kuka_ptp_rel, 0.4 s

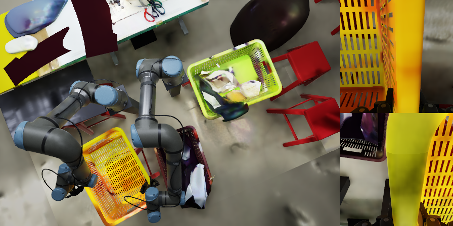R joints 67 -153 -51 -93 78 -24, -580 242 650, 47 4 -88, -8 100 0, 30. L joints 53 -126 -107 -45 83 -41, -337 664 653, 17 2 -98, -9 100 1, 31. Camera -306 -86 2086, 6 0 -100, -41 -91 -3

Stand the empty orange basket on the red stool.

R: PTP_REL {A1 0.77, A2 -2.67, A3 5.18, A4 -2.65, A5 0.34, A6 0.70}
R: GRIP(0.5)
L: PTP_REL {A1 1.49, A2 -1.11, A3 1.88, A4 -0.97, A5 0.24, A6 1.49}
L: GRIP(0.1)
